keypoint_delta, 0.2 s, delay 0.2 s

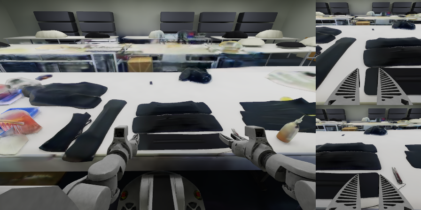R 354 485 461, -2 47 88, 100 1 2, 52. L -134 481 457, -1 47 88, 100 0 2, 52. Base. Camera 576, 0 54 84, 100 0 0

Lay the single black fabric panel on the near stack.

R534531514505507496496507496 L493532509494506496503506496 B500500500
